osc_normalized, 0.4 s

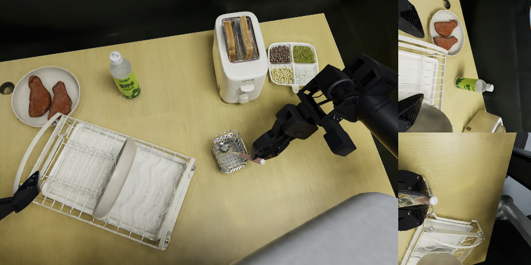R 326 -105 150, -31 61 -73, 17 79 59, 14. L 381 433 246, 75 -34 -57, -41 -91 1, 92. Camera 171 73 884, 32 -6 -95, -18 -98 0

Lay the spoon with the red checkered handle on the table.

[-0.092, -0.078, 0.548, -0.002, 0.006, -0.002, 1.00, 0.000, 0.000, 0.000, 0.000, 0.000, 0.000, -1.00]
